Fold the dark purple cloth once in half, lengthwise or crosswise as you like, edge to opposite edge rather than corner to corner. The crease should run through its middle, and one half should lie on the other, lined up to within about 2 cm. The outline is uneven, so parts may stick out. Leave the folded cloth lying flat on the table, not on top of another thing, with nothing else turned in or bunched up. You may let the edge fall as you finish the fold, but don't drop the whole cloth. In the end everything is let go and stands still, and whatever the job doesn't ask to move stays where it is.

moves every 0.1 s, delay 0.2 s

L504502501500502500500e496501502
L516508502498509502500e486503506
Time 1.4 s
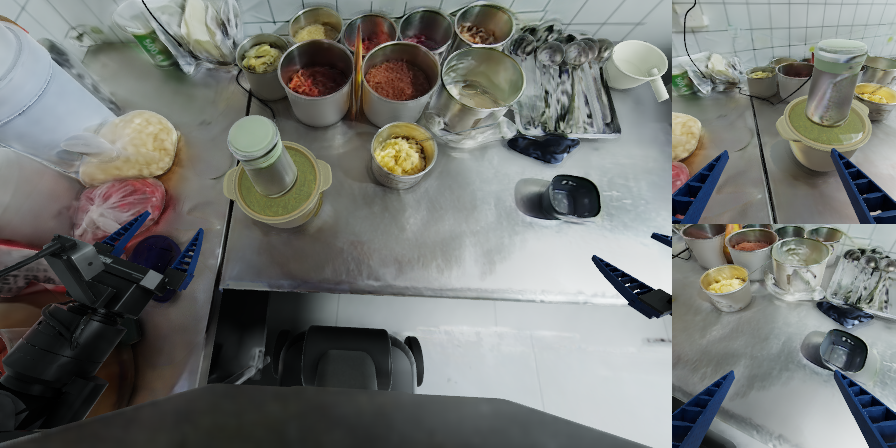C573 R607604271474561575595499533101e586572167 L425601283530525592595500469101e430569162

L531516503496519504500e472507514
L541524501494527507500e459509523
L542532496492533511500e450508532
L536538489491537515500e445505542
L520542484489539520500e443500550
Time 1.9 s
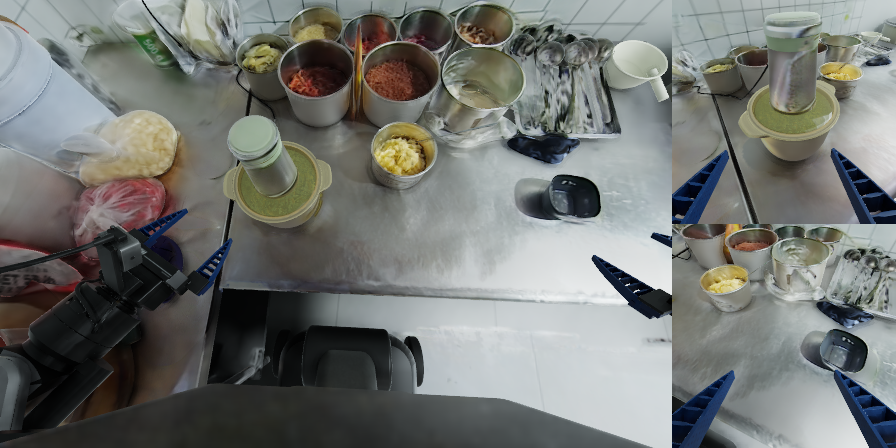C573 R607604271474561575595499533101e586572167 L438609283554535576581504441101e418571169

L498544481487538525500e444493557
L472540483487535529500e449485561
L447531488487531533500e455477561
L428518497487526535500e463470559
L418503504489520535500e471466553
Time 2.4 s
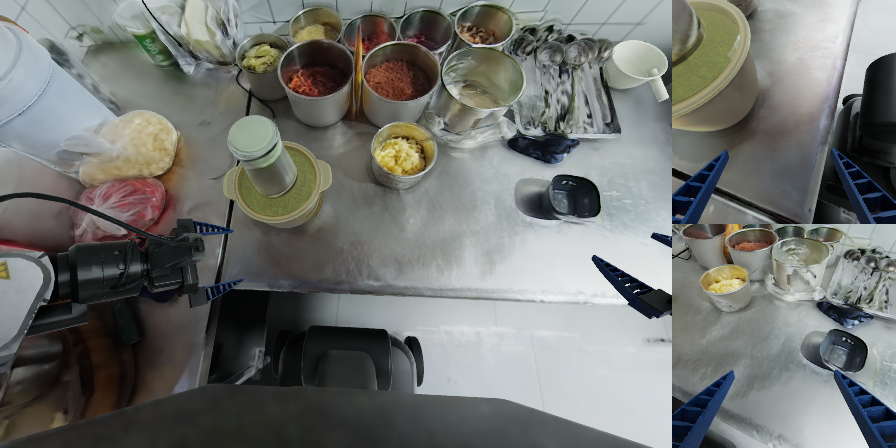C573 R607604271474561575595499533101e586572167 L434633273559579515517506402101e391565197

L417489509491514532500e479465544
L426480511493509527500e485467534
L442479511495505521500e491474525
L466485507497502513500e495484514
L487493503499501505500e498494505
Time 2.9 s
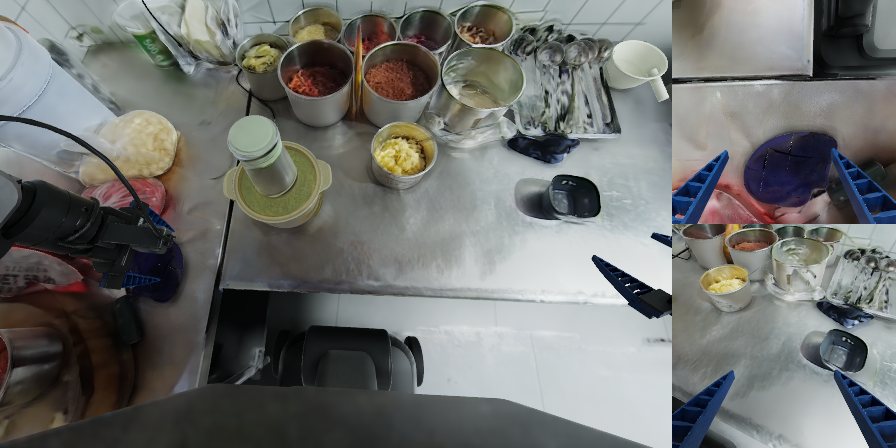C573 R607604271474561575595499533101e586572167 L399630276514599493494493400101e380552218

L497498500
hold
hold
hold
L497504503499501502460
L495509506497503503460
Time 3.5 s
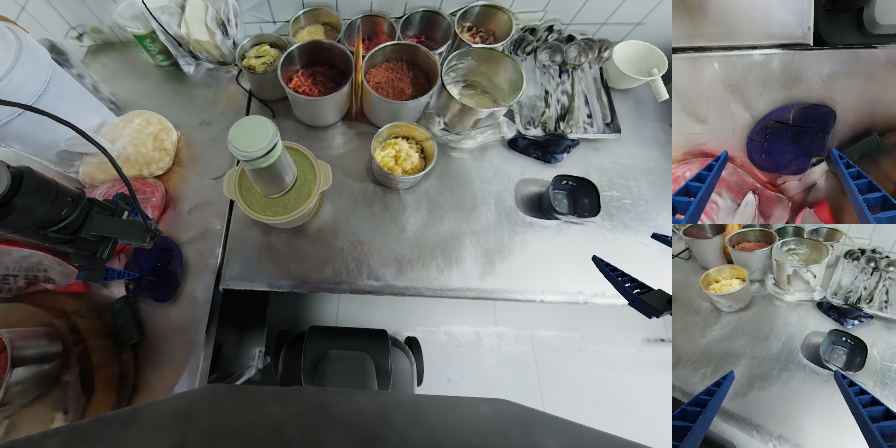C573 R607604271474561575595499533101e586572167 L393627277507599491493491401101e379547223

L494510508496504503460e500493521
L494510509497504503468e501493522
L494510510497504503480
L497506507498502502493
L498506507498502502500e502496515
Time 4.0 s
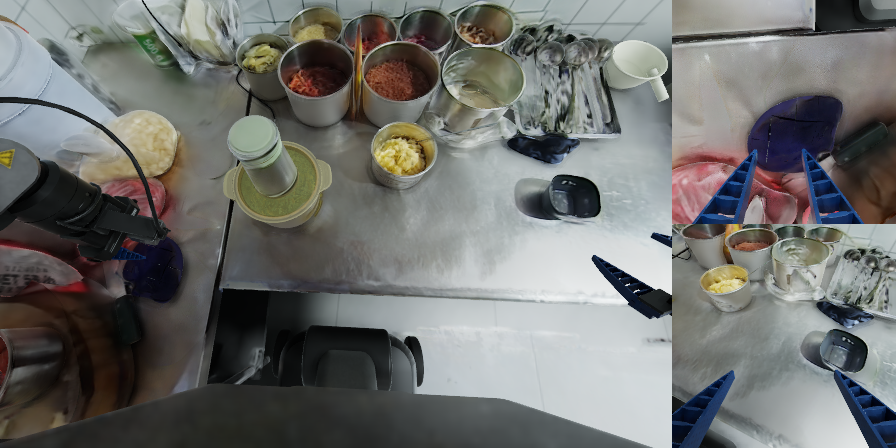C573 R607604271474561575595499533101e586572167 L390632280501599485488486402040e379546229

L496509507497503503500e503496519
L494510509497504503500
L495511510497504503500
L496511509496504503500
L499506507498502501500e504495516
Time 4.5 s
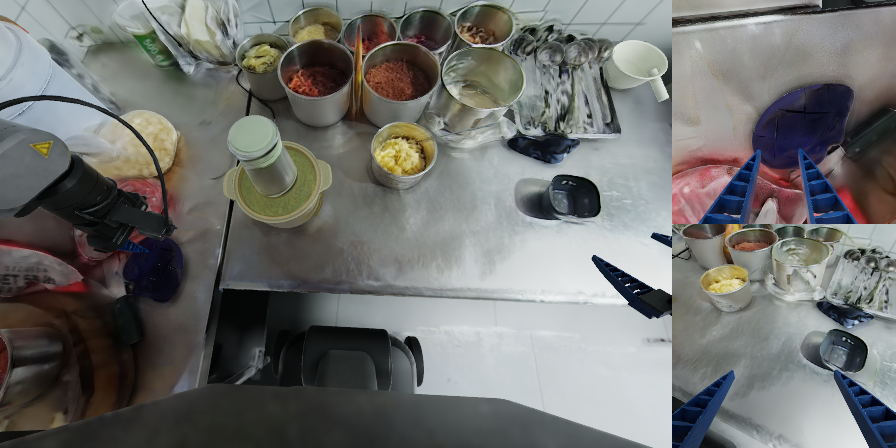C573 R607604271474561575595499533101e586572167 L388636283495598480484480403037e381547237

L499506507498502501500e504493516
L493508507497503503500
L495511509497504503500
L497511509496504503500
L497510509497504503500e510501520
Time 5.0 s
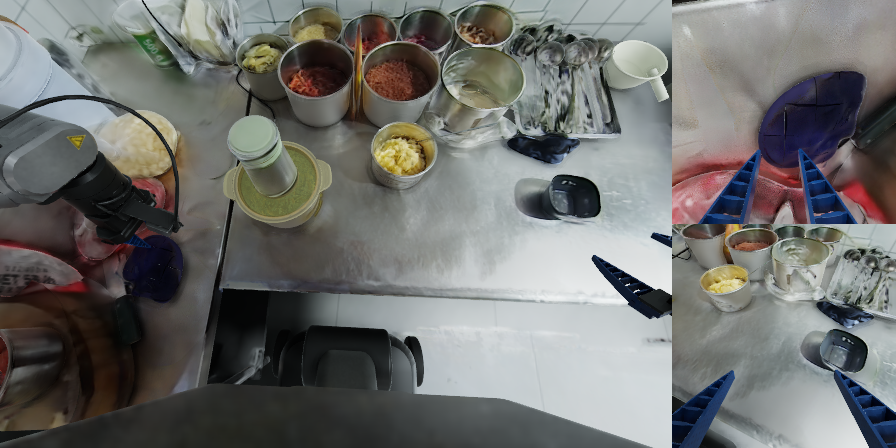C573 R607604271474561575595499533101e586572167 L385641286490596475480474406037e385549245

L499507507498502501500e506494516
L497505503
L498507503
L500510502
L500509502e502496506
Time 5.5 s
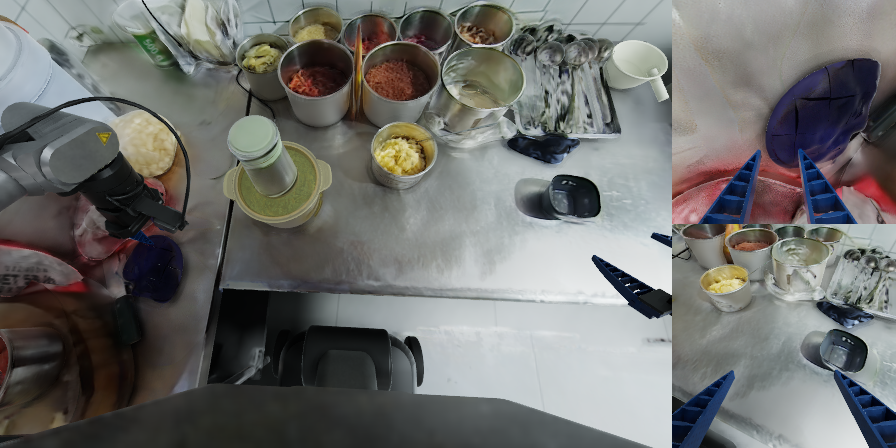C573 R607604271474561575595499533101e586572167 L384645289486595472477469408037e388550251

L500508501e502493507
L497505501
L498505501
L500506502
L501506502
